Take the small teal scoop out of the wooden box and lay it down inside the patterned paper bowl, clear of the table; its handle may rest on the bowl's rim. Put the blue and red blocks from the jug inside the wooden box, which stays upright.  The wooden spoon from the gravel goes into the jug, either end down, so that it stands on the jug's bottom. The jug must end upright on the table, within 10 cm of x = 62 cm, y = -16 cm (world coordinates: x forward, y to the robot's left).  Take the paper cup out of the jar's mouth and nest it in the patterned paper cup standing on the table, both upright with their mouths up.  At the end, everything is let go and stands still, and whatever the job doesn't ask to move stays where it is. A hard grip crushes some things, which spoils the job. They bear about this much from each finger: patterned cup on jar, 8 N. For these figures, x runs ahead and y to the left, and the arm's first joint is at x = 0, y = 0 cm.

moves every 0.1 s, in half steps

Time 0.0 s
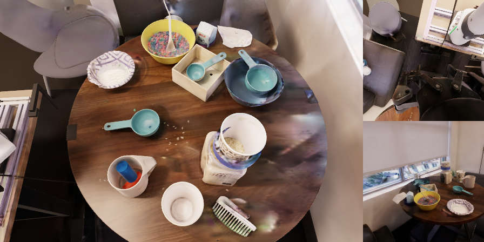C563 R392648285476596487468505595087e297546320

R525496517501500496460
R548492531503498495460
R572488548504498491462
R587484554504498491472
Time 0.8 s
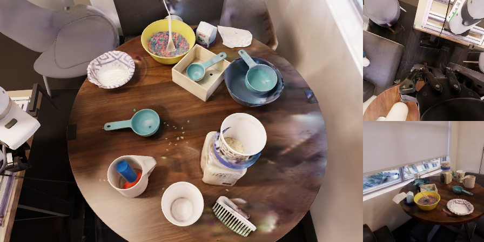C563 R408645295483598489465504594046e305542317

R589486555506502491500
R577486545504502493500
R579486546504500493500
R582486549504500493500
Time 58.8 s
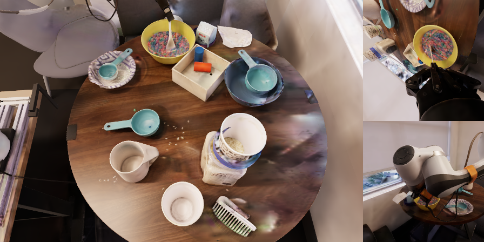C563 R498627404546575452497556583004e388567347

R472382520
R461376475501500504497
R455384436506500508497
R460418407508500510497
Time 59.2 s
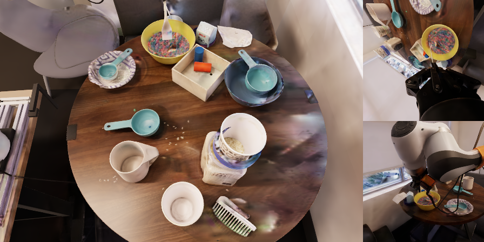C563 R494609402547575453499554584004e383561345

R465448391508498510497
R468474394508496508497
R472494426504496507497
R469496430504494507497
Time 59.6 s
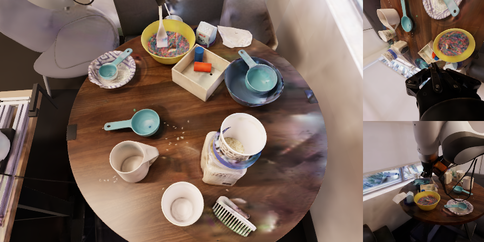C563 R492603386545577455499550586004e374551335

R468492434505494505497
R468486425509492506497
R473484439507494506497
R472482435505494503497
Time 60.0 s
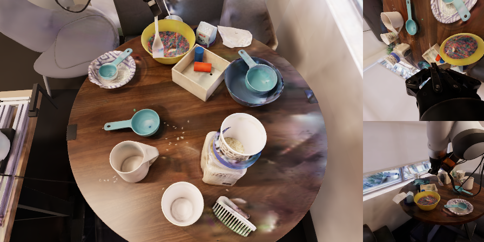C563 R490602375544579458499547588004e365546330

R470482434507492504497
R470482426507492504497
R474482441505492503497
R475482438506494502497
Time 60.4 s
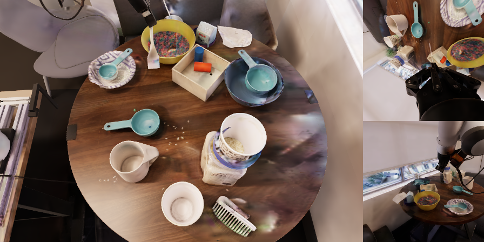C563 R488600363544581461499544590004e355542328

R475484438508492502497
R473482429510492503497
R479484447506492502497
R477482444506492502497
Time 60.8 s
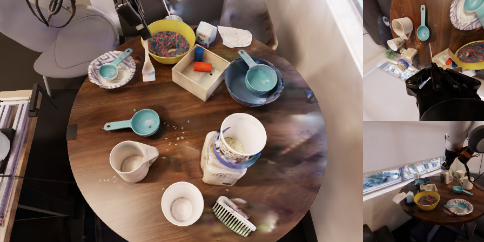C563 R485598351543583464499540592004e346540328

R477486446508492502497
R478486436510490503497
R484486452506490502497
R484488450506490502497
